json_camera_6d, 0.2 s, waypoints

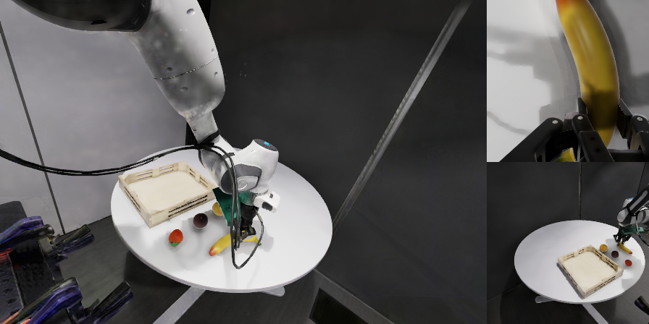R -18 253 643, -23 87 44, -39 -49 78, 32. Camera 532, 20 -88 -44
{"arm": {"position": [-0.018, 0.253, 0.643], "rotation": [-0.892, -0.005, -0.451, -0.390, -0.493, 0.777], "gripper": 0.032}}

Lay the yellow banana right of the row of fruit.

{"arm": {"position": [-0.013, 0.256, 0.646], "rotation": [-0.891, 0.020, -0.453, -0.406, -0.478, 0.779], "gripper": 0.000}}
